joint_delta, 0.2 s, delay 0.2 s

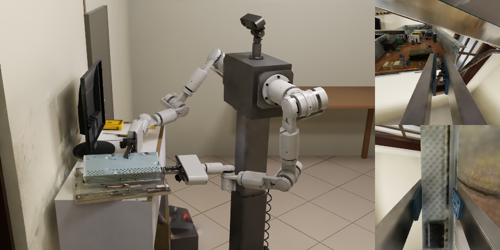R joints -50 92 59 -52 87 38 10, 614 64 84, 46 85 -24, -2 -26 -97, 30. L joints -79 -100 145 -77 120 64 57, 491 160 55, 99 8 15, -3 96 -29, 6. Torso joints 396. Base. Camera 904 1736 849, -30 -89 -34, -95 32 0

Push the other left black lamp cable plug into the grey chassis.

R501500500500501502501470 L488504511506484511499497 B500500500
